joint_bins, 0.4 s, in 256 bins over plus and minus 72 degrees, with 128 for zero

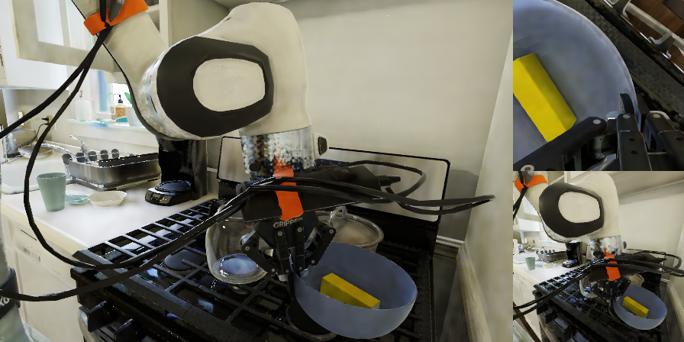R joints -8 -19 -52 -159 -34 154 -67, 247 -340 153, 10 -15 -98, -60 78 -18, 6. Camera -78 -452 390, 85 47 -22, 49 -87 4

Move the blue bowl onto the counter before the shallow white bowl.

128 127 128 128 128 127 128 1
